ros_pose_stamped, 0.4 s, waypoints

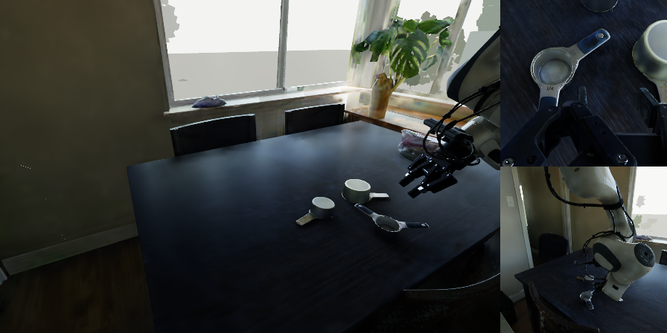R 512 -173 101, 34 53 -77, 83 -56 -2, 54. Camera 195 499 475, 79 -42 -46, -47 -88 0
pose: {position: {x: 0.5116, y: -0.1727, z: 0.1012}, orientation: {x: -0.834, y: -0.438, z: -0.292, w: 0.166}}
gripper: {position: 0.0535}

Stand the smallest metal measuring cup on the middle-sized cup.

pose: {position: {x: 0.4433, y: -0.1380, z: 0.0724}, orientation: {x: -0.888, y: -0.426, z: -0.156, w: 0.076}}
gripper: {position: 0.0532}
